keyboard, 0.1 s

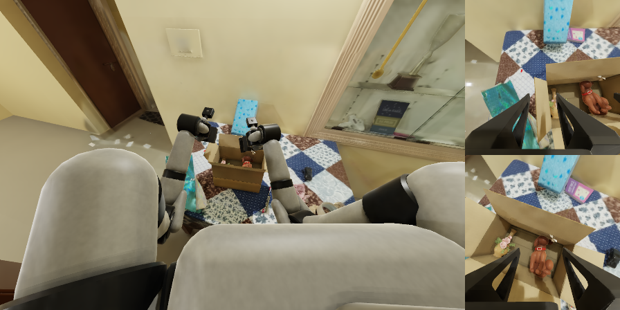R 85 469 521, -12 77 63, 98 -1 19, 75. L -105 438 552, 17 73 67, 96 2 -27, 46. Base. Camera 746, 0 72 70, 100 0 0

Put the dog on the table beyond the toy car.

R> f28 s2 k5 e1 l1 x1
